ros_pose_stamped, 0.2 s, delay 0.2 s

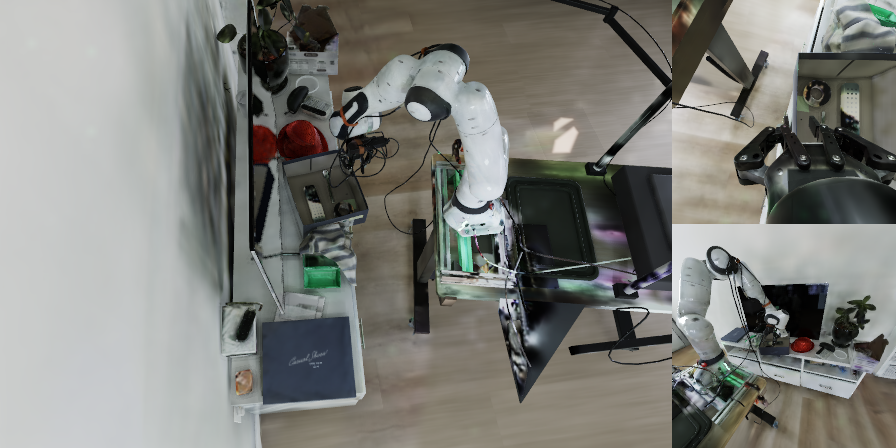R 394 -170 351, -11 40 -91, 91 40 7, 40. Camera 410 802 1783, 3 -46 -89, -100 -8 1
pose: {position: {x: 0.3937, y: -0.1700, z: 0.3514}, orientation: {x: -0.528, y: -0.822, z: -0.141, w: 0.156}}
gripper: {position: 0.0403}

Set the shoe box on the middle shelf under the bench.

pose: {position: {x: 0.3947, y: -0.1693, z: 0.3373}, orientation: {x: -0.530, y: -0.821, z: -0.141, w: 0.159}}
gripper: {position: 0.0400}
